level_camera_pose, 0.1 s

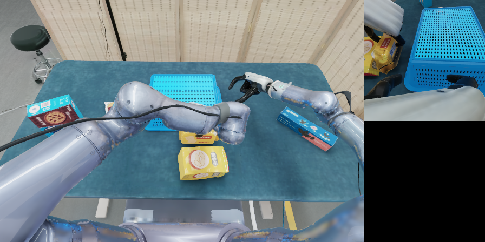R 199 572 529, -83 54 -13, -10 8 99, 72, tips -7 85 129, -16 144 142, -21 81 86, -34 82 69, -52 82 66. L 54 624 393, -8 96 -28, -4 28 96, 35, tips -7 93 118, 9 124 144, 16 75 90, 28 82 72, 46 81 66. Camera 704, 0 82 58, 100 0 0
R550643382417554487490508599072t500500500i500500500m500500500r500500500l500500500 L514656348492596472496528596035t500500500i500500500m500500500r500500500l500500500

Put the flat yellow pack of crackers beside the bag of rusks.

R549643384414549489490506599080 L514659348492595470495529595000
